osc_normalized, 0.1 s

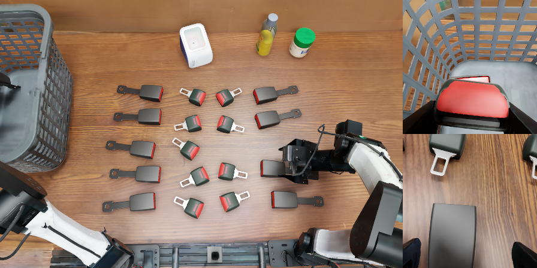R 246 -212 68, 19 68 -71, 98 -10 16, 72. L 459 607 213, 79 10 -61, 8 -100 -6, 51. Camera 35 46 888, 35 -3 -94, -4 -100 1

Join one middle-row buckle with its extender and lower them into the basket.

[0.000, 0.000, 0.000, 0.000, 0.000, 0.000, -0.48, -0.011, -0.006, -0.022, -0.017, 0.007, -0.002, 0.39]
